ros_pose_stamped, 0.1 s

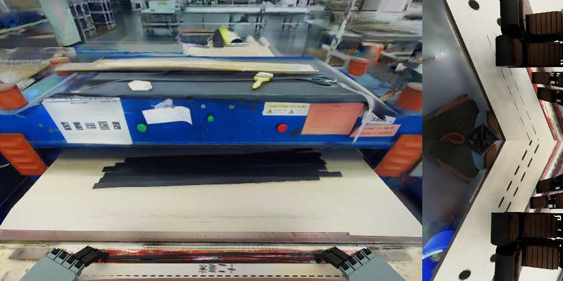R 239 -354 14, 6 0 -100, -100 0 -6, 77, tips -74 -62 116, -97 -158 118, -68 -158 116, -14 -81 62, 6 -92 53. L 243 345 13, 4 0 -100, 100 -1 4, 78, tips -76 66 114, -92 161 114, -63 161 113, -12 83 63, 8 92 54. Base. Camera 53 0 678, 78 -1 -63, 0 -100 0
right_pose: {position: {x: 0.2387, y: -0.3540, z: 0.0138}, orientation: {x: -0.706, y: 0.707, z: -0.019, w: 0.021}}
right_gripper: {position: 0.0773}
right_thumb: {thumb_x: -0.0741, thumb_y: -0.0619, thumb_z: 0.1160}
right_index: {index_x: -0.0974, index_y: -0.1581, index_z: 0.1177}
right_middle: {middle_x: -0.0675, middle_y: -0.1581, middle_z: 0.1161}
right_ring: {ring_x: -0.0141, ring_y: -0.0815, ring_z: 0.0616}
right_little: {little_x: 0.0055, little_y: -0.0920, little_z: 0.0535}
left_pose: {position: {x: 0.2432, y: 0.3446, z: 0.0131}, orientation: {x: 0.711, y: 0.703, z: 0.016, w: 0.016}}
left_gripper: {position: 0.0781}
left_thumb: {thumb_x: -0.0758, thumb_y: 0.0656, thumb_z: 0.1136}
left_index: {index_x: -0.0924, index_y: 0.1615, index_z: 0.1144}
left_middle: {middle_x: -0.0632, middle_y: 0.1612, middle_z: 0.1134}
left_ring: {ring_x: -0.0122, ring_y: 0.0832, ring_z: 0.0627}
left_little: {little_x: 0.0081, little_y: 0.0923, little_z: 0.0539}
base: {forward: 0.0000, left: 0.0000, turn_left: 0.000}

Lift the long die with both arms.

right_pose: {position: {x: 0.2382, y: -0.3539, z: 0.0098}, orientation: {x: -0.706, y: 0.708, z: -0.020, w: 0.019}}
right_gripper: {position: 0.0496}
right_thumb: {thumb_x: -0.0738, thumb_y: -0.0614, thumb_z: 0.1161}
right_index: {index_x: -0.0967, index_y: -0.1569, index_z: 0.1179}
right_middle: {middle_x: -0.0669, middle_y: -0.1568, middle_z: 0.1162}
right_ring: {ring_x: -0.0141, ring_y: -0.0814, ring_z: 0.0615}
right_little: {little_x: 0.0055, little_y: -0.0917, little_z: 0.0527}
left_pose: {position: {x: 0.2443, y: 0.3449, z: 0.0097}, orientation: {x: 0.710, y: 0.703, z: 0.026, w: 0.023}}
left_gripper: {position: 0.1091}
left_thumb: {thumb_x: -0.0755, thumb_y: 0.0652, thumb_z: 0.1137}
left_index: {index_x: -0.0925, index_y: 0.1616, index_z: 0.1144}
left_middle: {middle_x: -0.0657, middle_y: 0.1669, middle_z: 0.1129}
left_ring: {ring_x: -0.0122, ring_y: 0.0830, ring_z: 0.0624}
left_little: {little_x: 0.0081, little_y: 0.0923, little_z: 0.0538}
